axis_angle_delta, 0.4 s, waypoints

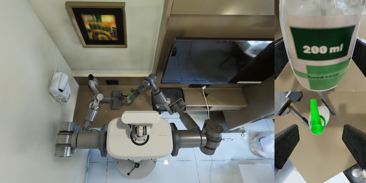R 440 38 222, 11 32 -94, 81 -57 -10, 60. L 455 75 104, 12 -88 -47, -99 -6 -15, 66. Camera -139 33 1461, 45 -3 -89, -2 -100 2

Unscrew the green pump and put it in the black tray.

right position: -0.1 1.9 -4.4; rotation: 0.20 0.98 -0.02 0.4; gripper: 6.0
left position: 0.3 0.1 0.2; rotation: -0.48 -0.74 0.46 0.5; gripper: 3.2
